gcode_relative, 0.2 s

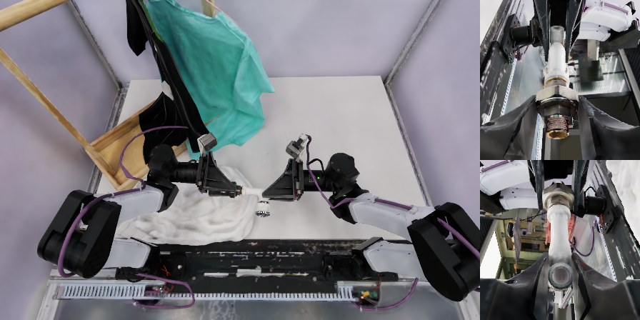R 158 -33 204, 4 100 -2, 17 -2 -98, 23. L 170 58 206, -7 -100 -1, -14 0 99, 40. Camera -110 13 856, 49 3 -87, 1 -100 -3

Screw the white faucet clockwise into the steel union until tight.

T1 G91 G1 X0.2 Y0.1 Z0.4 A0.6 B11.4 C-0.4 S0.0
T2 G91 G1 X0.0 Y0.0 Z0.0 A0.0 B-0.3 C0.0 S0.0
